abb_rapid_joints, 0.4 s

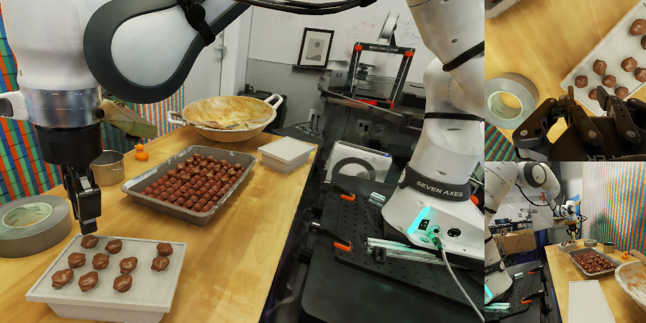R joints 21 42 22 -90 -18 129 -17, 545 446 117, 1 1 -100, -92 40 0, 37. Camera 194 665 417, 34 -83 -44, -90 -42 11
MoveAbsJ [21.3,41.8,21.8,-89.8,-18.1,129.4,-17.1], vmax, fine, tool0;
g_MoveTo 36.8;

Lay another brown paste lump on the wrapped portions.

MoveAbsJ [21.3,42.8,21.9,-88.5,-18.1,128.4,-17.4], vmax, fine, tool0;
g_MoveTo 36.3;
